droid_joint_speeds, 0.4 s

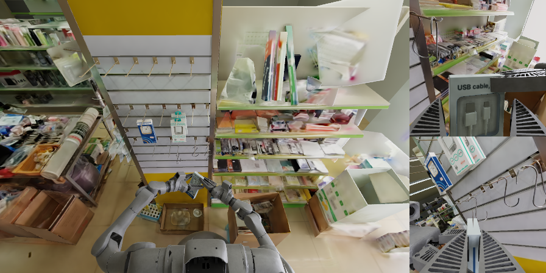R joints -85 -30 -11 -119 53 -19 18, 519 20 1248, 66 75 -4, 64 -59 -50, 18. L joints 62 55 18 -120 -49 40 -26, 529 50 1209, 45 -75 -49, -82 -56 10, 114. Camera -116 6 2311, 70 0 -72, 0 -100 0

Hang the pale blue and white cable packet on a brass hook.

[0.00, 0.00, 0.00, 0.00, 0.00, 0.00, 0.00, 0.90, -0.02, -0.02, 0.02, 0.01, 0.02, 0.00, 0.00, 0.05]
